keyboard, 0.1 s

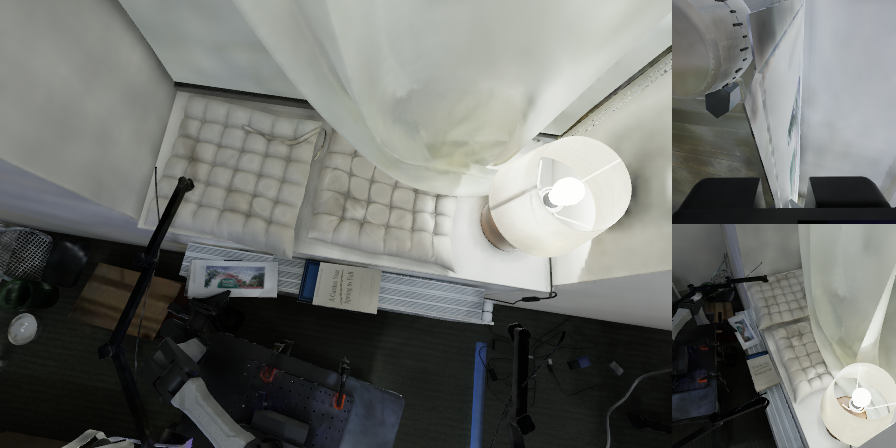R -368 1238 59, 35 24 91, 6 -97 23, 6. Camera 1046, 0 97 24, 100 0 0

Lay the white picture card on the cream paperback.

> a1 r6 x6
